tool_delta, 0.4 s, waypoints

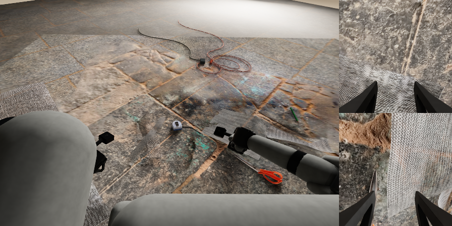R 332 669 449, 25 88 39, 46 -47 76, 49. L -273 623 309, 5 100 7, 84 0 -54, 45. Base. Camera 755, 1 72 70, 100 -2 0

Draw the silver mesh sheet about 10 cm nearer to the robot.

R533504507487499503501 L500500500500500500501 B500500500
